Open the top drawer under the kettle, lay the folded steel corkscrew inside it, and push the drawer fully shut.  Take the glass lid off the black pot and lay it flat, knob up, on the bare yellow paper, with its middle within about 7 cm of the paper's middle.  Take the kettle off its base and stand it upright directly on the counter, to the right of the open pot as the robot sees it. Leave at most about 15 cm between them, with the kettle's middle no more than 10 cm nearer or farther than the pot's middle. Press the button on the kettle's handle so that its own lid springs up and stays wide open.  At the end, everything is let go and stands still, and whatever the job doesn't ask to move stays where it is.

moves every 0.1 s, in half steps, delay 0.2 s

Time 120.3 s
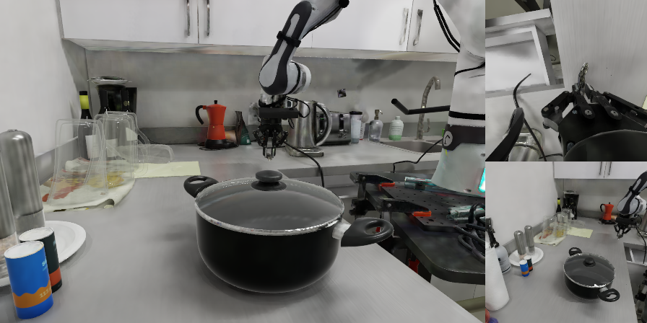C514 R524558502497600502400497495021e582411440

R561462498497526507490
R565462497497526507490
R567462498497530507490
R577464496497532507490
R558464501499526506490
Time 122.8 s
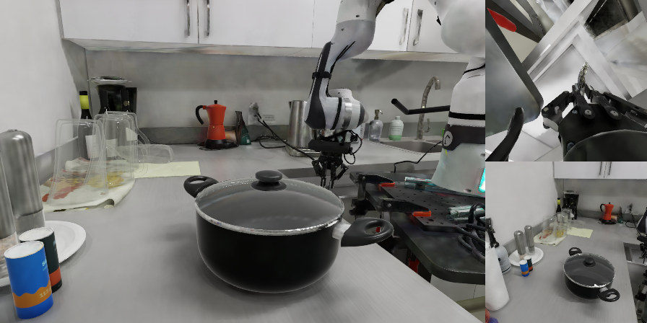C514 R576587496495600500415496552021e595422462

R484584537502500508490
R486578536502500508490
R484568537502500508490
R484558539501500506490
R483548539501500506490
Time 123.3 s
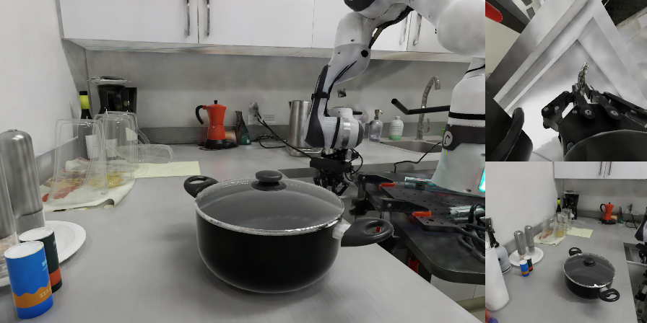C514 R578602495495600499415496552021e596435472

R480538538503498505490
R480526538503498505490
R482522537504498507490
R485526532501498506490
R488530529499498506490
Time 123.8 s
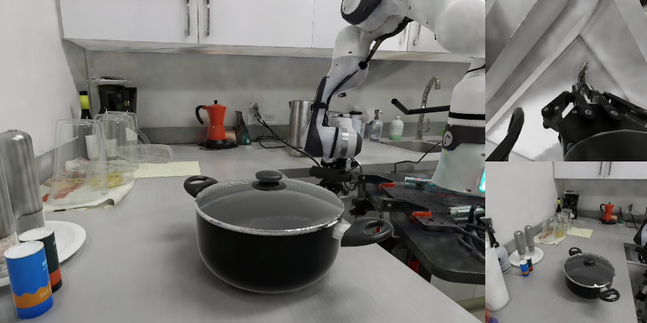C514 R578609496495600500415495553021e596443475

R500500500500500500490
hold
R500490500
R500490498
R498492499e499490496
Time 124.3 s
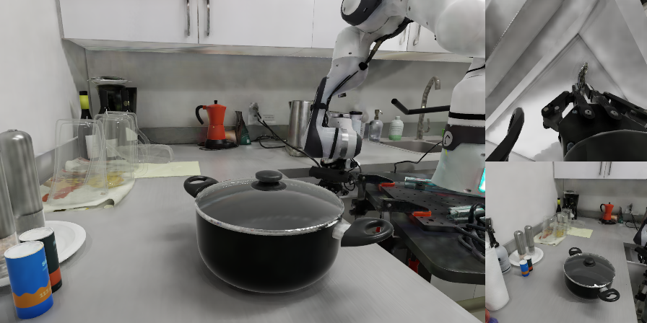C514 R578609497494600501415494552021e596443475

R498492500
R498492500
R498492500
R496492507
R493490514497500503490
R491490521495500505490
R488490527496500507490
R488490529497500507490
R489490531497500507490
R486498528497500505490
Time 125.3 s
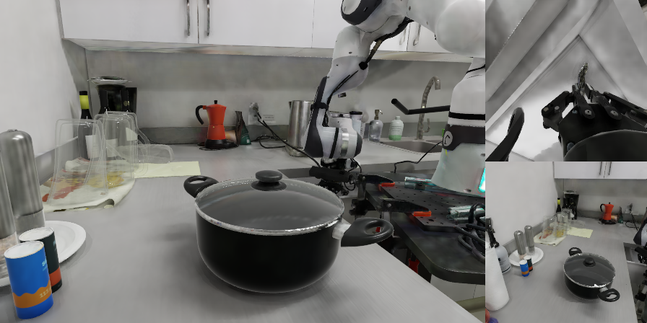C514 R578609496494600501415495553021e596443475

R484506528497498505490
R484512528
R486516528
R487518530
R486524528
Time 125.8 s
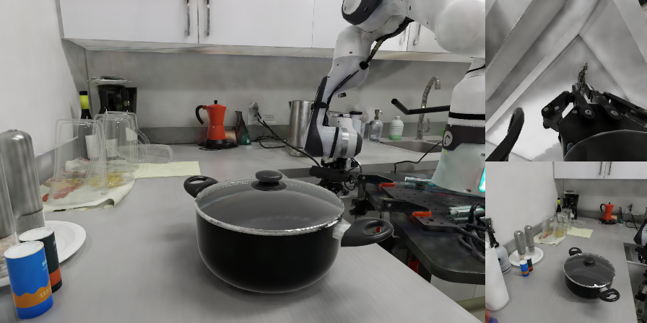C514 R578609496494600500415495553021e597443475

R488530527
R489530525
R489530525
R491528523
R492526520499498504519
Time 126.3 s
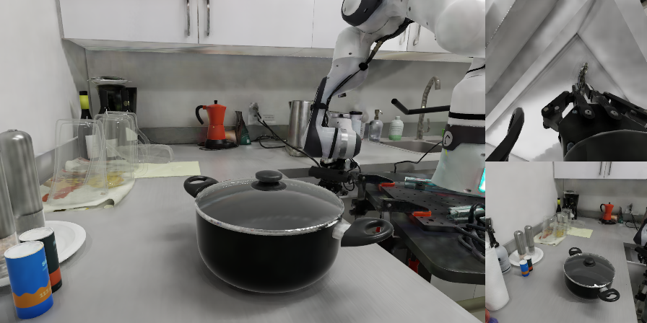C514 R578610497494600500416495553021e597444476

R494526520499498504519
R494526518499498504519
R496524517499498502510
R495514515
R493502514
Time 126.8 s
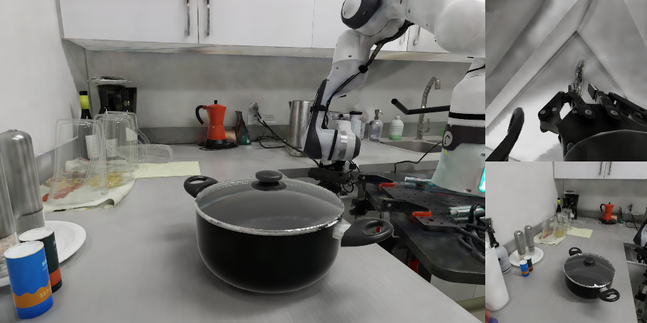C514 R577612498493600500415494553039e597446476

R493494514
R495490512
R497492507
R500492502
R502492500
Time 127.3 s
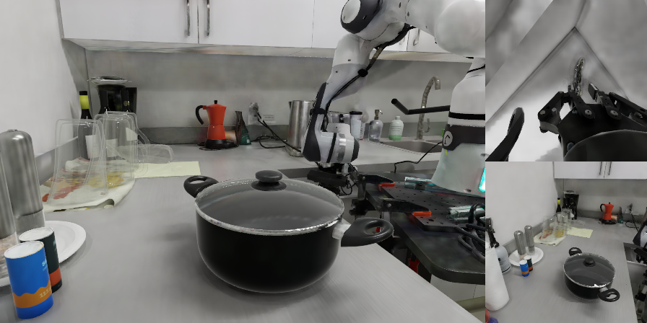C514 R577614500492600500415493552040e597448477

R501492498
R501492498
R501492498
R501494496
R501494496
R503496493
R503498493
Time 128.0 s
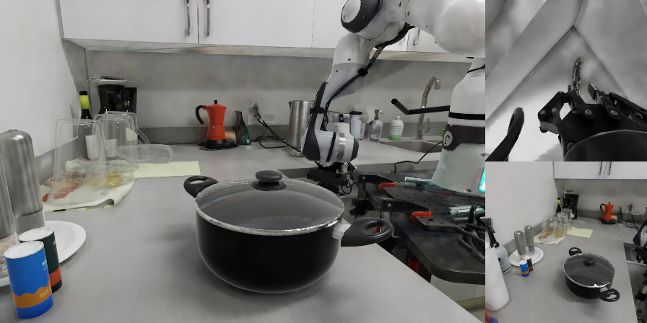C514 R576613501492600500415493552040e597448477

R501498496
hold
hold
hold
hold
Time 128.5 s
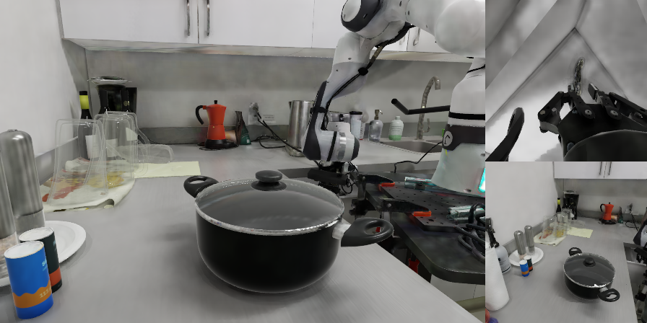C514 R577613500492600499415494552040e597446477

hold
R494474499500496498500
R487446499501490498500
R481418498499484496500
R476398495499482494500
R476382487498474492500
R477374479498468490500
R482374465497462488500
